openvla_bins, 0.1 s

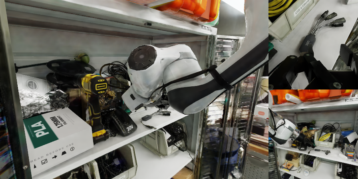R 80 81 648, 18 45 88, 96 12 -26, 53. Camera 287, 1 -98 -21

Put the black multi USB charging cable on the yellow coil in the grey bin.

128 128 128 128 128 128 153
